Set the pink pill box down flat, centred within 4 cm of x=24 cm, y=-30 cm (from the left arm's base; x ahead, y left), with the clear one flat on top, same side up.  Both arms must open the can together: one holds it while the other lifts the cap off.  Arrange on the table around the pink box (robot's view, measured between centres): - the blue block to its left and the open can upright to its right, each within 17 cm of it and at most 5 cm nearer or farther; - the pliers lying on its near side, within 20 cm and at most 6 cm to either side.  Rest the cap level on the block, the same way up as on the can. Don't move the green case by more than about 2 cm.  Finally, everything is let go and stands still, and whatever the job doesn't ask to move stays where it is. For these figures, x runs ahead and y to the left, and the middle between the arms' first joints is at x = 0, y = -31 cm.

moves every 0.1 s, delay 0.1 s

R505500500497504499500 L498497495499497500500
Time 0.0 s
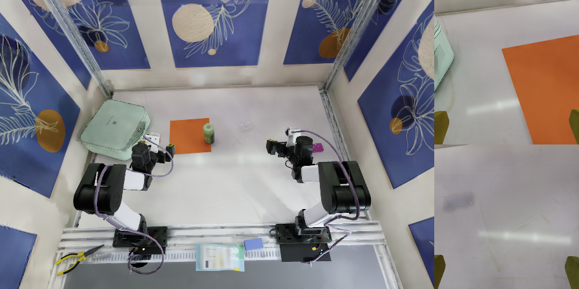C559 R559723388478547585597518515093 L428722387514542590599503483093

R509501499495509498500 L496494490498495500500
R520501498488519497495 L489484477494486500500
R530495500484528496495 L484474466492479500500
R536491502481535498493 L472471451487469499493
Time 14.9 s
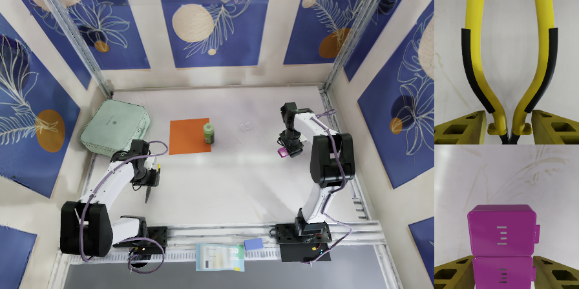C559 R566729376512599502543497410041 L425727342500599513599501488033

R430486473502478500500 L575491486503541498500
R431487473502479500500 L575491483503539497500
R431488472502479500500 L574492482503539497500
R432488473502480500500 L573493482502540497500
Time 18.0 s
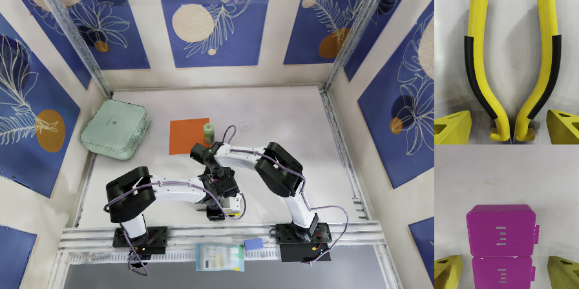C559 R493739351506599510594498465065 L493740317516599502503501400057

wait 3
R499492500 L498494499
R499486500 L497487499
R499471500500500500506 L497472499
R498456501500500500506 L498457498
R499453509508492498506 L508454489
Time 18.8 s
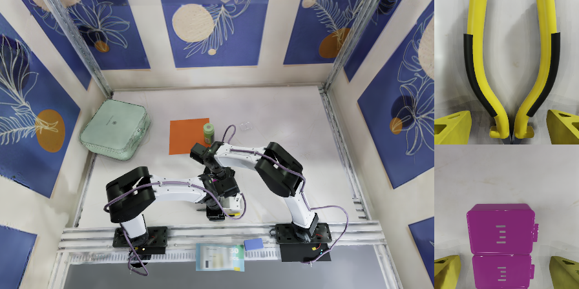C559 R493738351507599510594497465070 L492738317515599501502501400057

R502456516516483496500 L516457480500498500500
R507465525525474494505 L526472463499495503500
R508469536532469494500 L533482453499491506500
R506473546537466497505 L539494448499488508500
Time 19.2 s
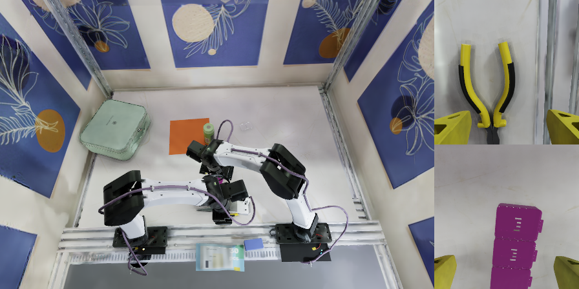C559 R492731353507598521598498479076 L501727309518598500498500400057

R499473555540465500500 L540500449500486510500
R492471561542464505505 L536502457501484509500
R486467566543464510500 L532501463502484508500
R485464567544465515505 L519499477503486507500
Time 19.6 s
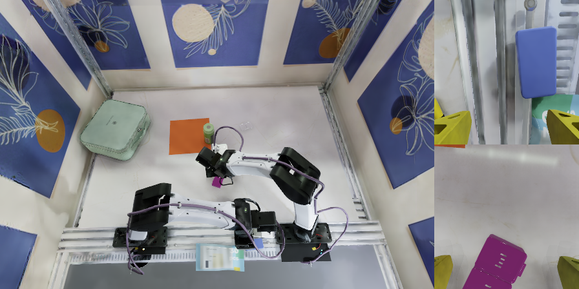C559 R496734360497589546599496515082 L518728288512599497502497400057

R481459565545465519500 L510498488503488507500
R475454560545464523505 L500497500504490506500
R470449557544462527500 L496497506504492505500
R470448555543462530500 L494497509504494504500
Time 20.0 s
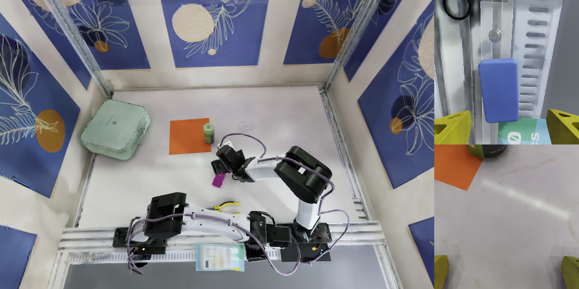C559 R499736374471572563590498543088 L523729281509600497509497400057

R470452552542461532500 L495496508504495503500
R473455538537465528500 L496496508504496502500
R475452526533470525500 L497496508504496502500
R476447514527478519500 L497496508504496502500
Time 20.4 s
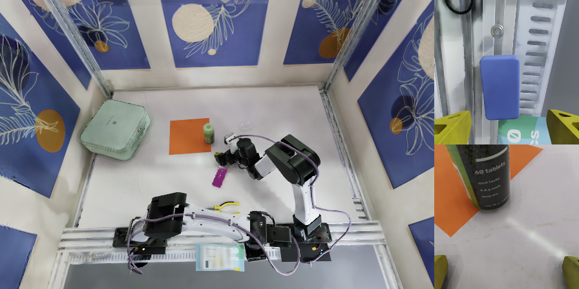C559 R498737388440547565575505566089 L523729281508600498511497401057

R479450509522485514500 L497496508504496502500
R483453509519490510500 L497496508504496502500
R488460510516494508500 L497496508504496502500
R491464511514496507500 L497496508504496502500
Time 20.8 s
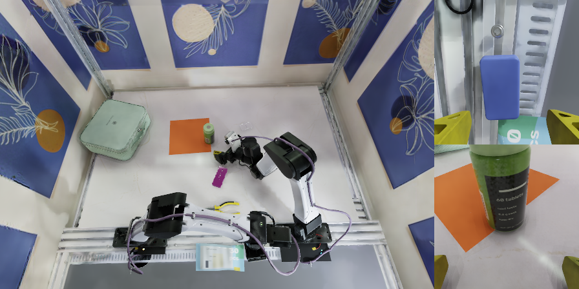C559 R494733388428535560565506575089 L523729282508600498511497401057

R492466512514497506500 L498497507503497502500
R493467512513498506500 L499498505502498501500
R493468512513498506500 L499500503
R493468512513498506500 L498501502
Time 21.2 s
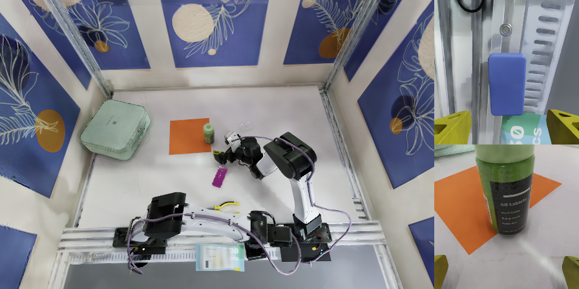C559 R494732388427534559565505576089 L522728283507600500513500401057

R494469512513498506500 L499501502
R494469512512498505500 L499501502
R494470512512498505500 L499501502
R494470511512498505500 L499501502
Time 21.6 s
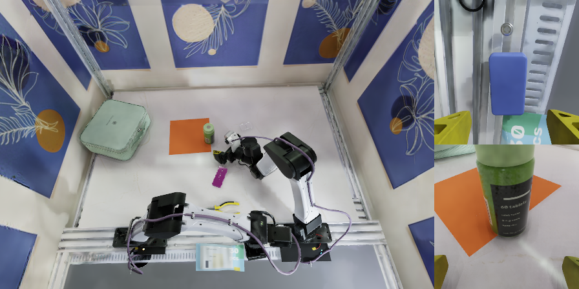C559 R493732388427533560564505576089 L522728283507600501514500401057

R494470511512498505500 L499501502
R494470512512498505500
R494470512512498505500
R494470512512498505500
R493470511512498505500
R493470511512498505500
R494473510511498505500
R496476508509499505500
R496477508509499504500
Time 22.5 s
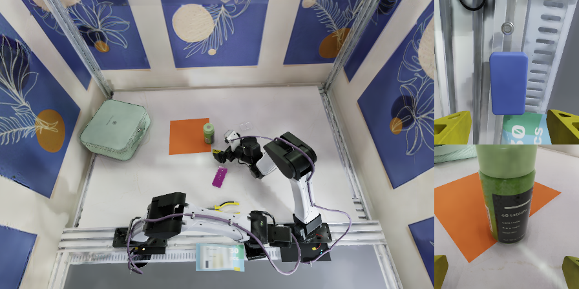C559 R493730389426531560564503577089 L522728283506600501514500401057

R496478508509499504500
R496478508508499504500
R496478508508499504500
R493479509508499504500 L500502500
R491480511508499504500 L501504500
R491481512508499504500 L501504500
R492485512507499504500 L502505500
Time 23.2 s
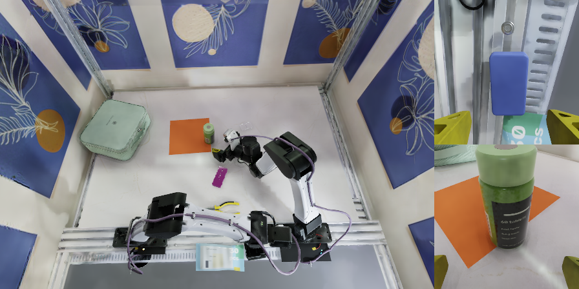C559 R492729390426529560564503577089 L522729283506600501514500401057

R491488511507499503500 L503504501
R491488510507499503500 L503504501
R490486510507499503500 L504505501
R489486510507499503500 L505505501
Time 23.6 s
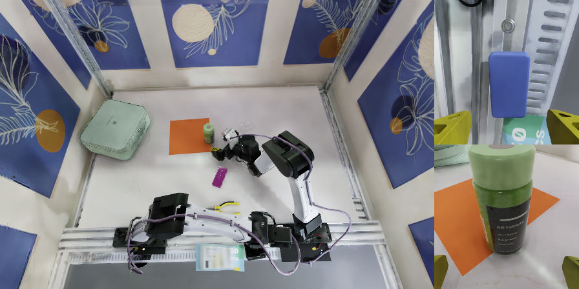C559 R491730392426529560564503577089 L522730283505600501514500401057

R489486510507499503500 L505506501
R488488510506499503500 L506506502
R489489510506499502500 L507506502
R489489509505499502500 L507506502
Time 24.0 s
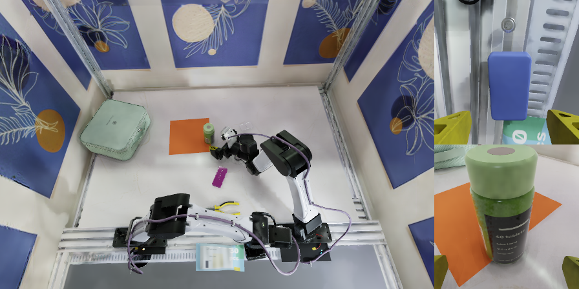C559 R489730394425527560563502578089 L521731283504600501514501401057

R489491509505499502500 L507507502
R489493509504499502500 L507507502
R490495509504500501500 L506507502
R490494508504500501500 L505508503
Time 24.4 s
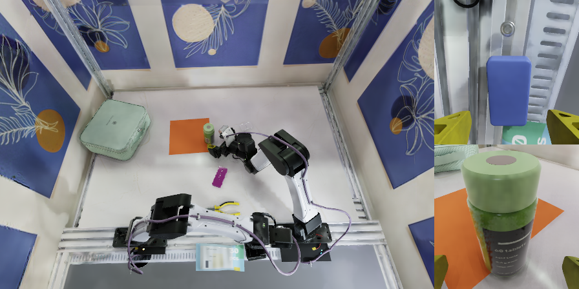C559 R486729396424526560562502578089 L522732283504600501514501401057

R489494509504500501500 L505509503
R490495509503500501500 L504509503
R491496510503501501500 L504510503
R492497510 L503510503
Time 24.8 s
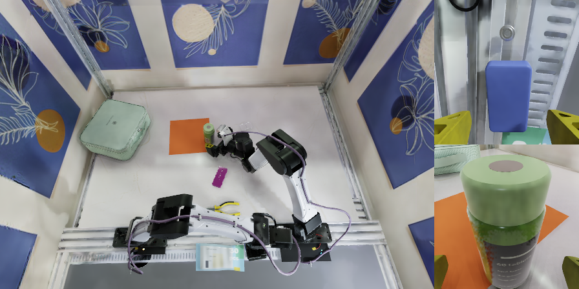C559 R484729397423525560562501579089 L523733283504600501514501401057

R492497510 L503509503
R492497510 L503509503
R492497510 L503510503
R492497510 L503510502
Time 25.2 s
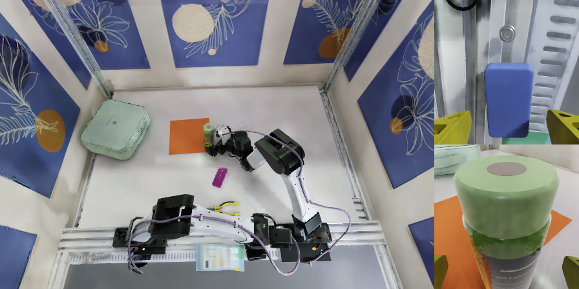C559 R482730398423524559561501579089 L523735283504600501514501401057

R492498510 L503510503
R492498511 L503510503
R493498510 L503509503
R495498508 L503510502
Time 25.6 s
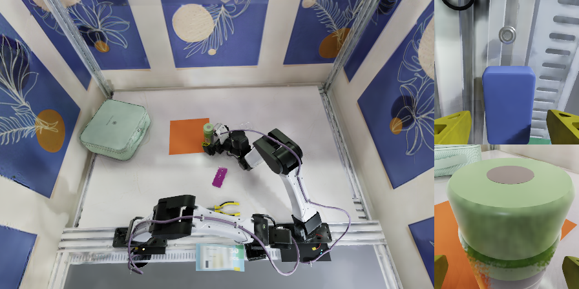C559 R480730400423524559561501580089 L523737283504600501514501401057

R497497507 L503511502
R498497506 L503512503
R499496507 L502512503
R499496507 L503512503
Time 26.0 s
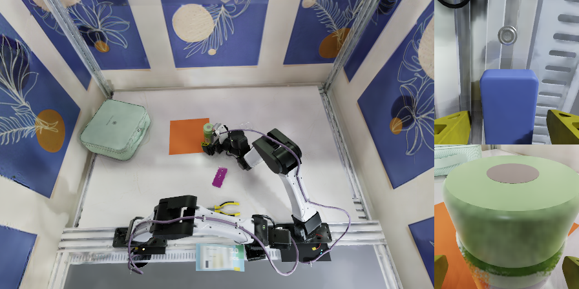C559 R479730400422524558560501580089 L523738283504600501514501401057

R500500500500500500500 L500500500500500500500
hold
L501499500
L501499500
R500500501500501500494 L501499500500500499494
R501500501500501500494 L501499500500500499494
R501500501500501500488 L502499500500500499488
R501500501500501500488 L501500500500500499488
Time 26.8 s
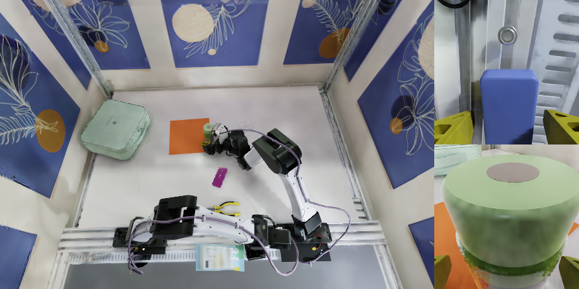C559 R479731400422524558560501580081 L523738283504600501514501401050

R501500501500501500488 L501499500500500499488
R501500501500501500488 L501500500500500499488
R501500501500501500488 L501499500500500499488
R500500501500501500488 L501500500500500499488
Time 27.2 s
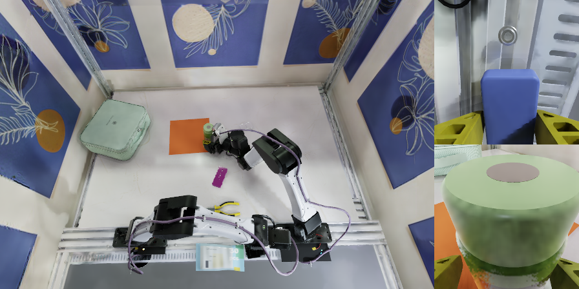C559 R479731400422524558560501580063 L523738283504600501514501401036

R500500501500500500488 L501500500500500499494
R500500500500500500488 L501499500500500499494
R500500500500500500488 L501499500500500499494
R500500500500500500488 L501500500500500499504
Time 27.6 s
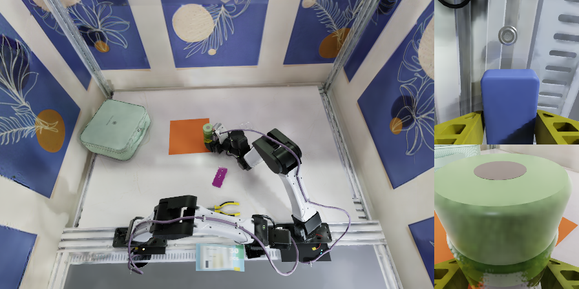C559 R479731400423524559561501579050 L523738283504600501514501401036

R500500500500500500494
R500499500500500500494
R500500500500500500494
R500500500500500500504
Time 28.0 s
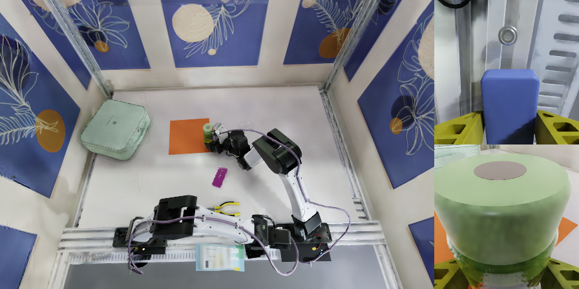C559 R479731400423524559561501579050 L523738283504600501514501401036

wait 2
R502493498 L501493500
R504486495 L501487500
R512473486500499500500 L500471502
R520460478500498500500 L498456503
R532459467501493501500 L489453514500498499500
R539459460504487503500 L478455525500496498500
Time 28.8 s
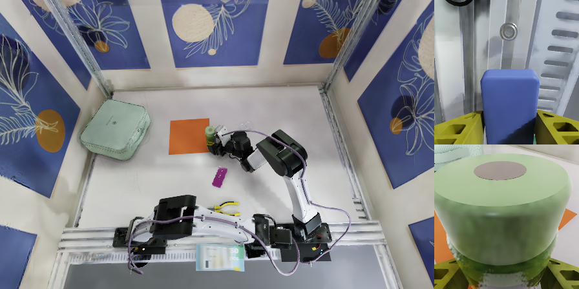C559 R483729394423529557560503580050 L522735283503600501514501401036

R546467454505483504500 L461464541500493498500
R548473450506480504500 L448474552500492499500
R545472446508477505500 L442483556500492499500
R542470443511475507500 L447485555500493497500
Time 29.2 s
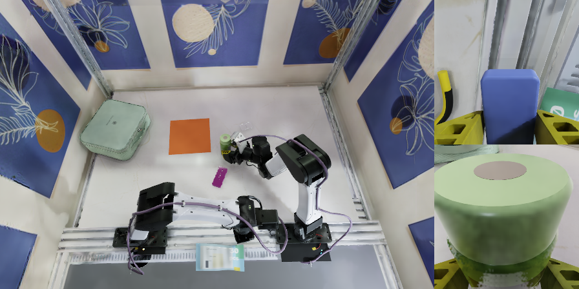C559 R501727380419533548553508585050 L510728296501600502524501403036

R541471442512474507500 L452487554500494495500
R541476440511473506500 L455487553500495494500
R538483441511473506500 L455489553500496494500
R536491441508472505500 L454491553500496494500
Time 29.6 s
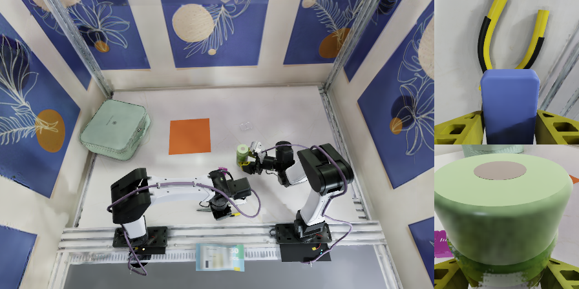C559 R517723365411528535538506592050 L490726316499600502537502407036

R522506451505477504500 L454493552500497494500
R511515460503482505500 L455495551501497494500
R501515471502487505500 L456496550501498494500
R498515478500491505500 L457496549501499494500
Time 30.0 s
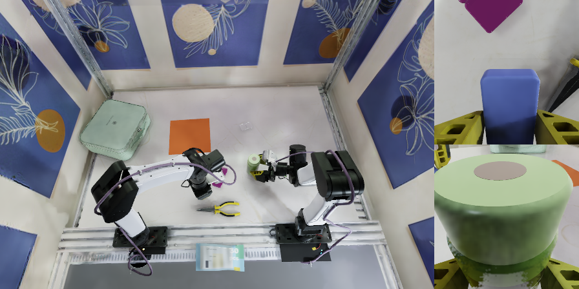C559 R525726355407527523525502597050 L472727335499600502549502413036

R498507486502493505500 L466502540501501494500
R498502491505494505500 L475508531501502493500
R498498493504495505500 L491519515500505494500
R499498494502496504500 L502527506500506494500
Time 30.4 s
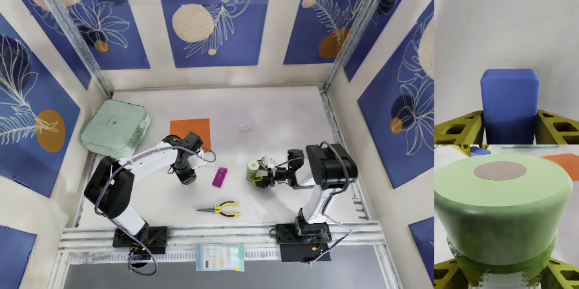C559 R525731352405526518520503598050 L458729348499600503556503417036

R500498494501497503500 L509526501499506494500
R500498494500498503500 L510520501500505494500
R500498494500498503500 L512512503501503493500
R500498494500498503500 L511510503501503493500
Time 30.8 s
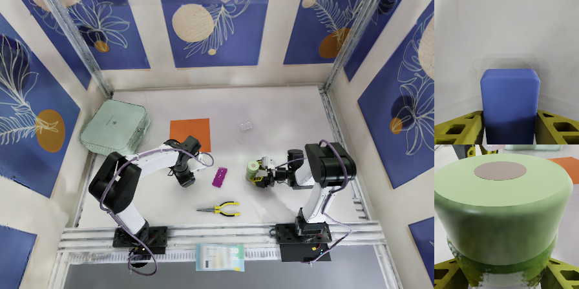C559 R525731352405525518519501598050 L457737349499600503553503415036

R500498494499498502500 L510507500500503494500
R501498494499498502500 L509504499499502495500
R501498494498498502500 L508501499498502495500
R500498494498498502500 L508501498498502495500
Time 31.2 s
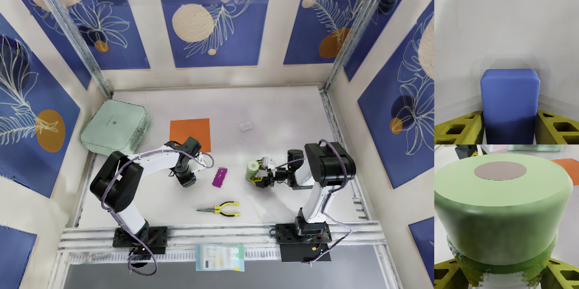C559 R525731352405524518519500598050 L457739349500600504553504415036

R500498494498498502500 L508500498498502495500
R501498494498498502500 L508499498499502495500
R501498494498498502500 L508499498498502495500
R501498494498498502500 L508499498498502495500
R500498494498498502500 L507499498498502495500
R500498494498498502500 L507499498499502495520
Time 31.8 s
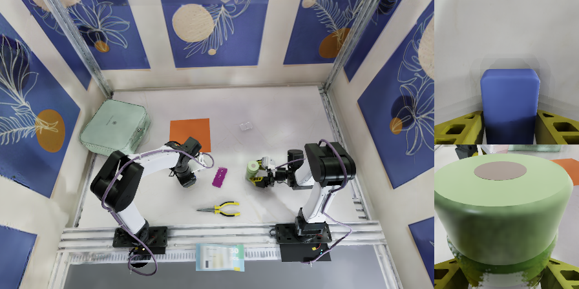C559 R525731352405524518518500598050 L457739349500600504553503415036

R501498494498498502500 L507499498498502495520
R501498494498498502500 L507499498498502495514
R500498494498499502500 L507499498498502495500
R500498495498499502500 L507499498498502495500
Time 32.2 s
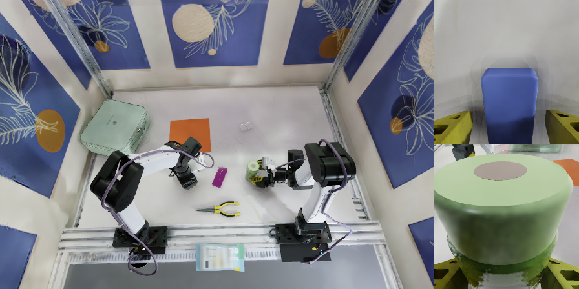C559 R525731352405524518518500598050 L457739350500600504553503415055

R500498494498499502500 L507499498498502495500
R500498494498499502500 L506499498499502496500
R500498494498499502500 L504499499
R500498494498499502500 L503492500
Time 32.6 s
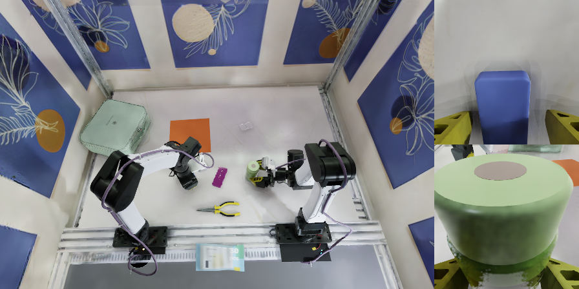C559 R525731352405524518518500598050 L459739349503600502551500414055

R500498494498499502500 L501485500
R500498494498499502500 L502468500
R500498495498499502500 L504452500
R500498497 L522442501504503494505
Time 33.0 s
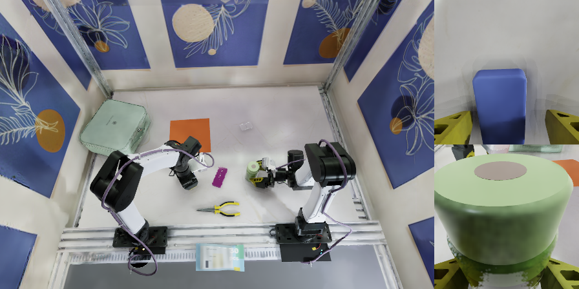C559 R525731351404524517518500598050 L459736349503600502551500414055

R501498498 L537442497505506491505
R501498499 L554446492505509487506
R500498499 L566448490505511485500
R500498499 L572448493506510482505
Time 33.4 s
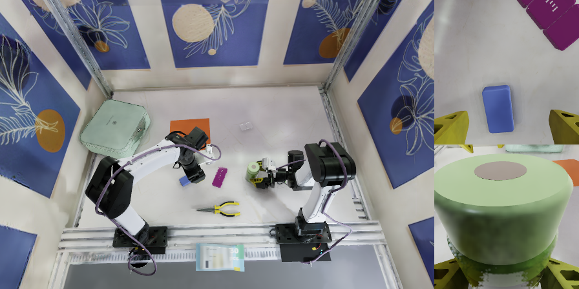C559 R525731351404523517518501598050 L472721351514599508543501410062

R500498499 L576449496506509481500
R500498499 L578455497505509480500
R500498499 L580461497504510480500
R500498499 L578475499503509480505
